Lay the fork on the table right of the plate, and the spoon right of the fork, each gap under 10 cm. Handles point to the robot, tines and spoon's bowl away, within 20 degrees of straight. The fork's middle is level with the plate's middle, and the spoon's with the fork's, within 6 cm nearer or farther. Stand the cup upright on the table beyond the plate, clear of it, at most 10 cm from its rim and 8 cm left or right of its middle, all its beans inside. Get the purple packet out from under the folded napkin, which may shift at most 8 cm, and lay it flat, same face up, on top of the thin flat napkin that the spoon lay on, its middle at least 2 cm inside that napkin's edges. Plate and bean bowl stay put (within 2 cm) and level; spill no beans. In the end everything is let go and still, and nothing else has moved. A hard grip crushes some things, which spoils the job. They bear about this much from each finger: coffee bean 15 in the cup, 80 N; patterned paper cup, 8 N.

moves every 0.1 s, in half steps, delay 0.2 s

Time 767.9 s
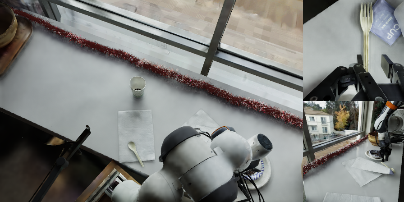C563 R583806305475595482445502584036e528655282

R510500502
R505500503
hold
hold
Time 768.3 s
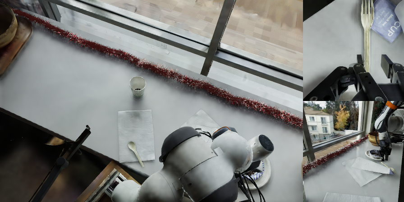C563 R584806305475595483445500584036e528655282

hold
hold
hold
hold
hold
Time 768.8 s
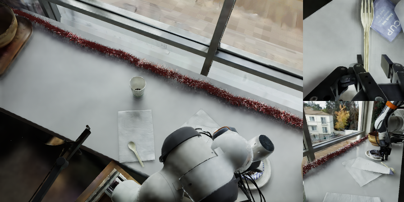C563 R584806305475596484445500583036e528655282

hold
R502506496
R504510495
R504514495
R504518495
R504518495500502500500
R504518495
R504518497
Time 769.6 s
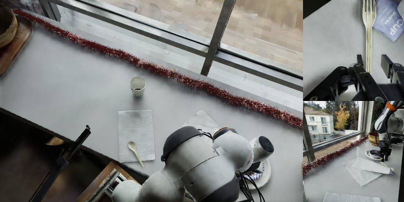C563 R585808305475596484445500584036e530656283

R503518499
R502516501
R502516501
R502514501
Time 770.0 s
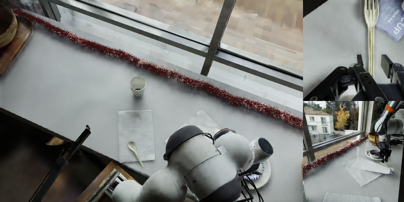C563 R585811304475596484446500584036e531657284

R500514500
R500514500
R500514500
R503514499
